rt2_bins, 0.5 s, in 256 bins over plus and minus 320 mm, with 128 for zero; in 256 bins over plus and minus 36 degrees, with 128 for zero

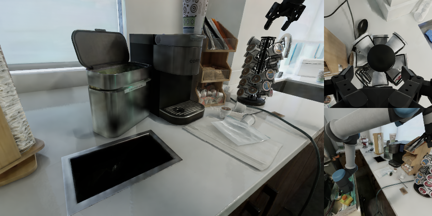R 636 -411 373, 40 -19 -90, -42 -91 1, 85. Camera 271 471 320, 74 -53 -41, -57 -82 4

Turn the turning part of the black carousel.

0 128 128 128 128 129 129 0
